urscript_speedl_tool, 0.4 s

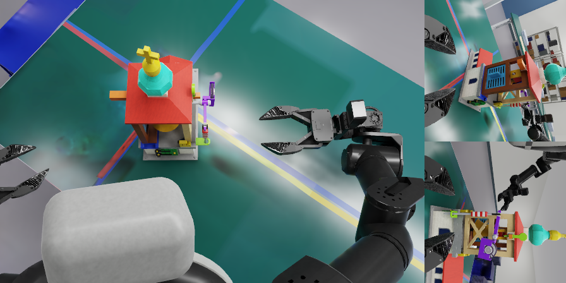R 123 952 315, -100 3 -5, -5 -3 100, 60. L -400 923 236, 76 31 57, 52 23 -82, 54. Camera 1114, 0 96 29, 100 0 0

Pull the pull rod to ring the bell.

speedl(in_tool([-0.001, 0.001, -0.018, 0.00, 0.00, 0.00]), a=5) # right
rq_move(89) # right
speedl(in_tool([0.000, 0.000, 0.000, 0.00, 0.00, 0.00]), a=5) # left
rq_move(105) # left
